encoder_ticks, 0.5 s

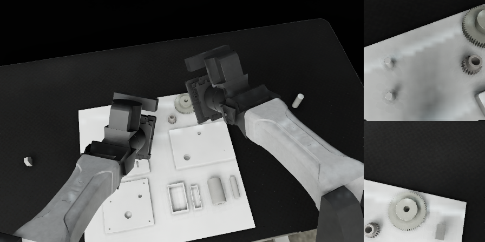R joints 12 117 90 -22 0 0, 501 -145 85, 64 13 -76, 20 -98 0, 49. L joints -25 123 86 -13 0 0, 470 32 24, 58 -27 -77, -42 -91 0, 28. Camera 145 -1 763, 44 -10 -89, -22 -98 0
2182,3375,3073,1794,2051,2052,49,1763,3451,3028,1898,2048,2049,28

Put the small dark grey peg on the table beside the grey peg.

2211,3453,3134,1797,2045,2047,49,1763,3451,3028,1900,2048,2049,28
